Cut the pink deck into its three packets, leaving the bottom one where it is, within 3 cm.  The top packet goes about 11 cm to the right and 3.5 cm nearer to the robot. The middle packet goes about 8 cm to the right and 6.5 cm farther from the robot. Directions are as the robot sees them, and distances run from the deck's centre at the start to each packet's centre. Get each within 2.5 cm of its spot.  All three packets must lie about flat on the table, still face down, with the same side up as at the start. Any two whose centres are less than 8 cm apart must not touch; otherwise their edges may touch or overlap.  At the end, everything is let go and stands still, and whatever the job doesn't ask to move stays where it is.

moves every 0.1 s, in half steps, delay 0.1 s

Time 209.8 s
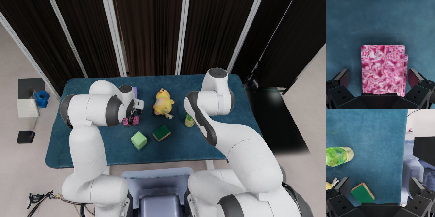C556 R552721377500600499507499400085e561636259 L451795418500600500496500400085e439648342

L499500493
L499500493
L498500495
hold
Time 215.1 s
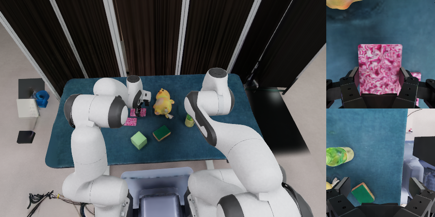C556 R552721377500600499507499400085e561636259 L463786428501600500496500400055e442648342

L510540533498492504490
L506538527498492504490
L505536524498492504490
L504534521501494503490
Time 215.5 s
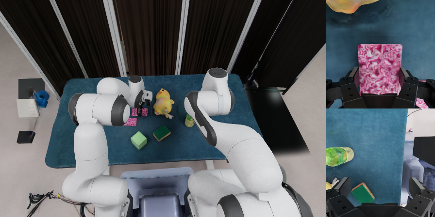C556 R552721377500600499507499400085e561636259 L465790431501600499497499400055e443652346

L504528521501494503490
L502528520501494503490
L502530520503494503490
L502530520503494503490
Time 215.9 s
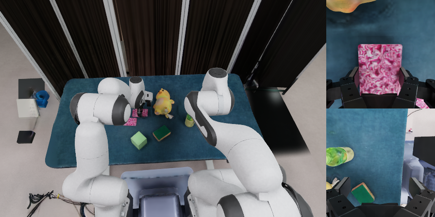C556 R552721377500600499507499400085e561636259 L465792431501600498497498400055e443653347

L502526520503494503490
L501522522503494503490
L503518523505494504490
L501516522505494504490
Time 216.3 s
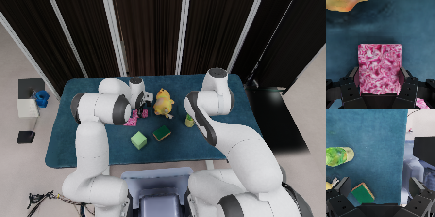C556 R552721377500600499507499400085e561636259 L465794431501600498497498400055e444654348

L501514522505494504490
L500514520503496503490
L498512514
L496508509
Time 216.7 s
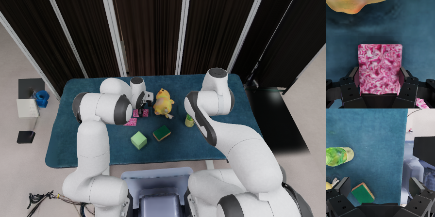C556 R552721377500600499507499400085e561636259 L466795433501600499500499400055e444655349

L494502504
L496502500
L496502498
L497502497
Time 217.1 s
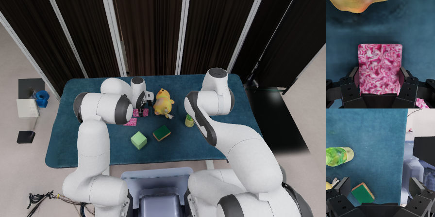C556 R552721377500600499507499400085e561636259 L466796434500600500500500400055e445656350

L497502497
L497502497
L497502497
L497502497
L497502497
L497502497
L497502497
L497500497500500500515
L497500497500500500515
L497500497500500500515
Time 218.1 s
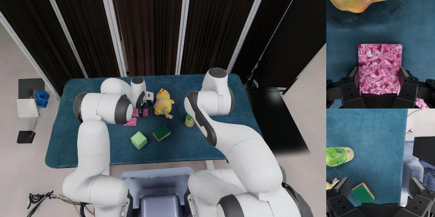C556 R552721377500600499507499400085e561636259 L466796434500600500500500400058e445656350

L499500497500500500510
L504490500
L507480503
L507480503
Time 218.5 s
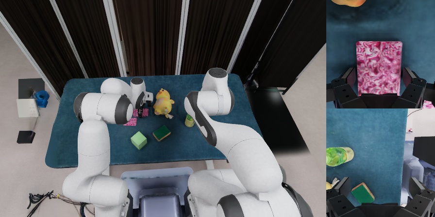C556 R552721377500600499507499400085e561636259 L465797434499600499500499400070e445656350

L507480503
L508482501
L508482501
L508482501
L507486499
L506490496
L502496494
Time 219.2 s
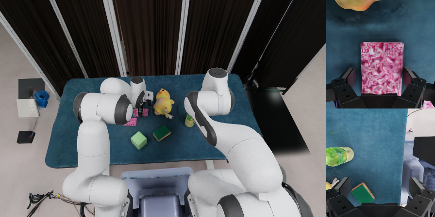C556 R552721377500600499507499400085e561636259 L465795435500600501499501400070e444656349

L501502492
L499504493
L498502495
L499502497
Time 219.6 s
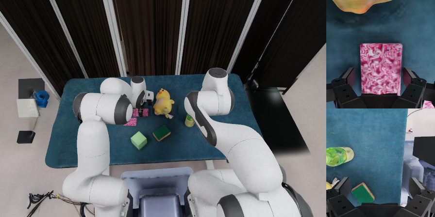C556 R552721377500600499507499400085e561636259 L466794434500600500499500400070e444655349

hold
hold
hold
L500500500500498500460
L500500500500498500460
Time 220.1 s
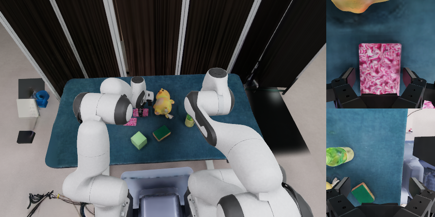C556 R552721377500600499507499400085e561636259 L466794434500600500499500400069e444655349

L500500500500500500460
L500500500500500500460
L500500500501500498460
L500500500501500498460
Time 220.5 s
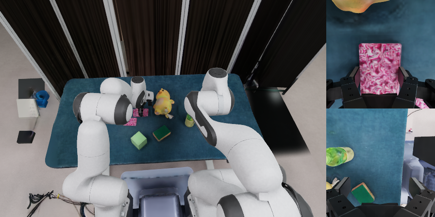C556 R552721377500600499507499400085e561636259 L466794434500600500500500400054e444655349

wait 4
L500486500
L500472500
L502460501
L503450499
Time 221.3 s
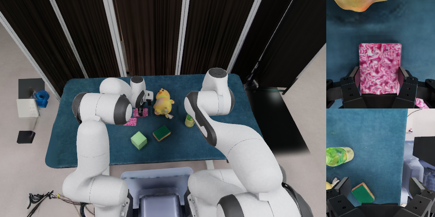C556 R552721377500600499507499400085e561636259 L465793434500600500501500400054e444655348

L503454497
L502464494
L502478494
L502490494
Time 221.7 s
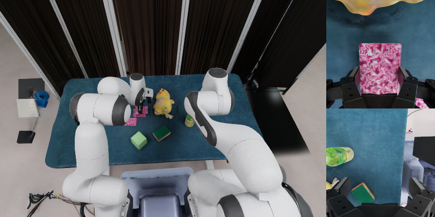C556 R552721377500600499507499400085e561636259 L465787435500600501501501400054e444652346

L502496494
L502498494
L503498497
L503498499
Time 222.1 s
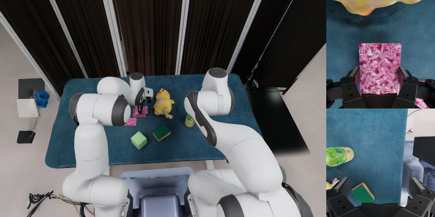C556 R552721377500600499507499400085e561636259 L465787434500600501501501400054e443651345

hold
hold
L499496502
hold
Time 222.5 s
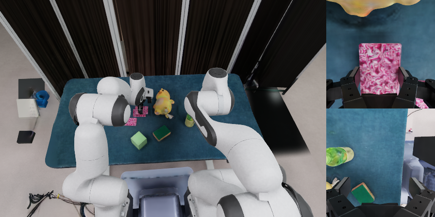C556 R552721377500600499507499400085e561636259 L466787434500600500500500400054e443651345

hold
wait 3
L506500485
L511500468
L521498440
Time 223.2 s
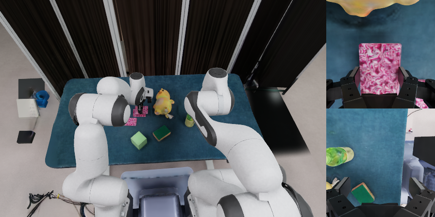C556 R552721377500600499507499400085e561636259 L466786433500600500500500400054e443651344

L527496416
L528494408
L529500406
L526506413504496502490
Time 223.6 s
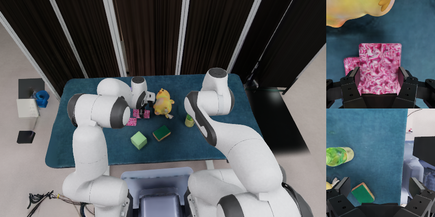C556 R552721377500600499507499400085e561636259 L469787424501600498497498400054e444648341

L524512423504494502490
L518512442506494502490
L512520462506494501490
L508522477506494501490
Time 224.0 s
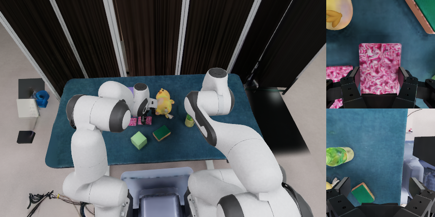C556 R552721377500600499507499400085e561636259 L473789413501600497497497400054e445645337

L504524484506494502490
L504526491506494502490
L507526494506494502490
L505526498506494502490
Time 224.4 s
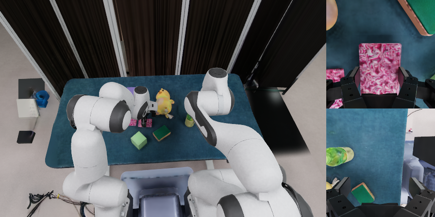C556 R552721377500600499507499400085e561636259 L473791410501600498497498400054e446645337

L504528500506494502490
L503532503506494502490
L503532503506496502490
L502528505506496502490
